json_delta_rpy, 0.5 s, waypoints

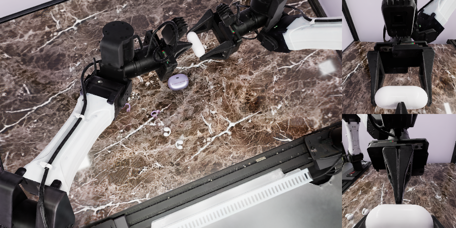R 362 -75 189, -7 100 -3, 100 7 -3, 68. L 360 -45 207, 9 -96 -28, -100 -9 1, 0. Camera 126 91 766, 17 -7 -98, -37 -93 0

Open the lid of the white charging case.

{"right": {"position": {"x": -4.9, "y": 4.2, "z": 0.7}, "rotation": {"roll": 0.5, "pitch": -0.2, "yaw": 0.7}, "grip": 0.67}, "left": {"position": {"x": -1.7, "y": -12.7, "z": 19.9}, "rotation": {"roll": 0.5, "pitch": 0.3, "yaw": -0.2}}}
